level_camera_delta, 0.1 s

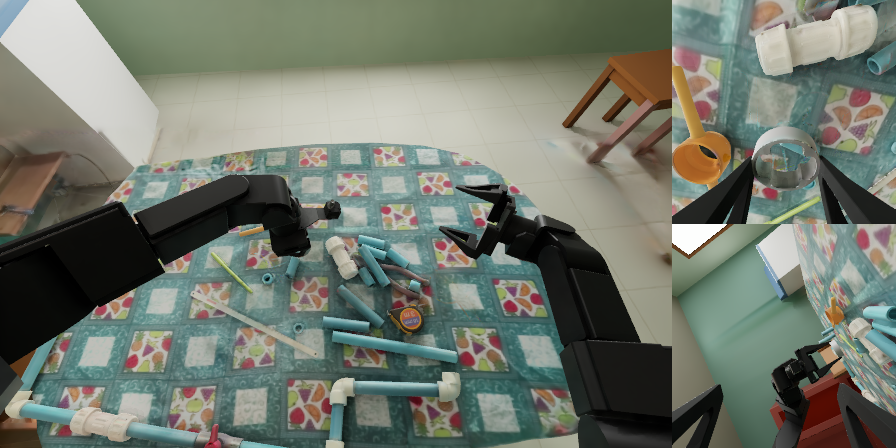R 213 490 314, -88 7 47, -19 85 -49, 88. L -98 566 285, 10 99 3, 23 0 -97, 47. Base. Camera 654, -2 86 50, 100 3 0

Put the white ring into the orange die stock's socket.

R500500500500500500501 L489487539506479489455 B500500500
